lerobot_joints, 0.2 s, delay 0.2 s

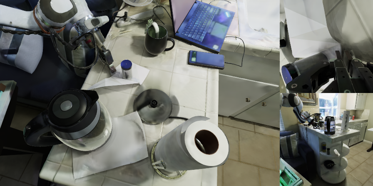R joints 24 40 5 -84 -58 118 20, 731 208 333, 44 -56 -70, -43 56 -71, 10. Camera 834 -187 876, 2 45 -89, 100 -3 1
{"j1.pos": 24.0, "j2.pos": 39.6, "j3.pos": 4.8, "j4.pos": -83.5, "j5.pos": -57.6, "j6.pos": 117.6, "j7.pos": 20.0, "grip.pos": 12}

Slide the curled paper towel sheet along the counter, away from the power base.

{"j1.pos": 25.6, "j2.pos": 32.3, "j3.pos": 5.0, "j4.pos": -94.3, "j5.pos": -55.4, "j6.pos": 114.3, "j7.pos": 27.2, "grip.pos": 0}
